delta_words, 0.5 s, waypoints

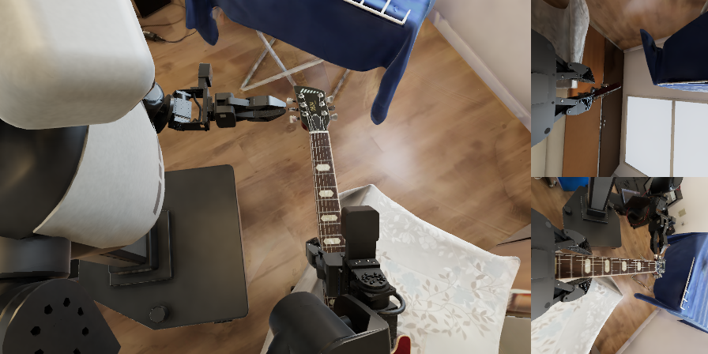R 129 721 99, -3 86 50, 100 1 5, 51. L 39 801 435, 100 0 4, -1 -100 2, 24. Camera 749, 0 95 31, 100 0 0

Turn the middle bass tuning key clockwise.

R right 0 tipaway 0 close 41 L right 9 up 1 near 6 tipnear 9 tipright 1
